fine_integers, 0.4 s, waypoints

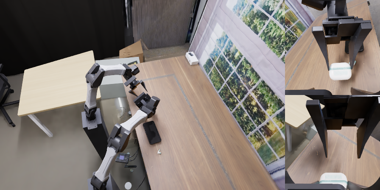R 416 201 99, -6 89 -45, 87 27 41, 58. L 412 274 120, 41 -83 -37, -87 -23 -44, 74. Camera 191 -502 1197, 16 57 -80, 96 -27 0
41631,20080,9883,-11178,-19883,-11735,5767,41186,27377,11984,16273,-16974,15199,7400

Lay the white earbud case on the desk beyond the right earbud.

42107,13976,13584,-12940,-18316,-13393,1692,40087,27375,11494,16249,-16822,14864,7359
